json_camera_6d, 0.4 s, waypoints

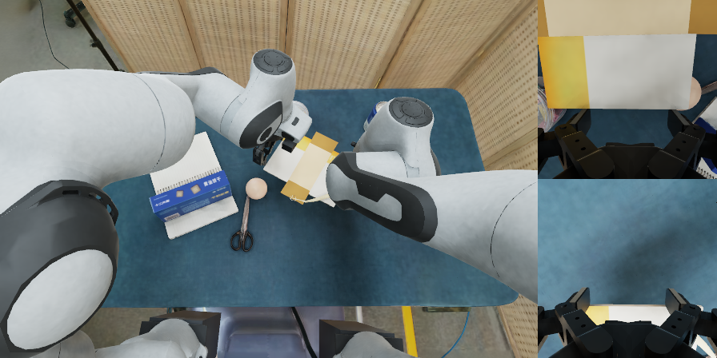R 220 9 767, -2 36 93, -51 80 -32, 85. L 7 -82 802, 0 37 93, -51 80 -32, 85. Camera 839, 1 -37 -93
{"right": {"position": [0.220, 0.009, 0.767], "rotation": [0.862, 0.479, -0.166, -0.506, 0.800, -0.322], "gripper": 0.085}, "left": {"position": [0.007, -0.082, 0.802], "rotation": [0.858, 0.478, -0.190, -0.514, 0.796, -0.319], "gripper": 0.085}}

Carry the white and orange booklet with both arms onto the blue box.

{"right": {"position": [0.180, -0.002, 0.739], "rotation": [0.905, 0.407, -0.126, -0.425, 0.840, -0.337], "gripper": 0.085}, "left": {"position": [-0.033, -0.071, 0.775], "rotation": [0.906, 0.388, -0.170, -0.424, 0.839, -0.340], "gripper": 0.085}}
